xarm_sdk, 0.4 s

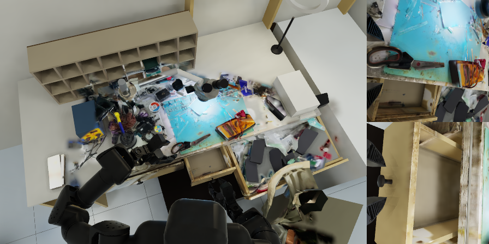R 302 -132 -88, 69 33 -64, 42 -91 0, 46. L 419 89 73, 38 -62 -69, -85 -52 0, 62. Camera 49 40 1222, 41 0 -91, 3 -100 2
right.set_servo_cartesian([302.5, -132.2, -88.1, -179.8, -50.1, 24.9])
right.set_gripper_position(411)
left.set_servo_cartesian([419.4, 88.8, 72.8, -179.8, -46.4, -58.8])
left.set_gripper_position(555)

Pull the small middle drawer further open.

right.set_servo_cartesian([306.6, -129.9, -93.3, -179.9, -50.3, 25.0])
right.set_gripper_position(403)
left.set_servo_cartesian([422.3, 82.7, 68.0, -180.0, -46.0, -59.1])
left.set_gripper_position(559)
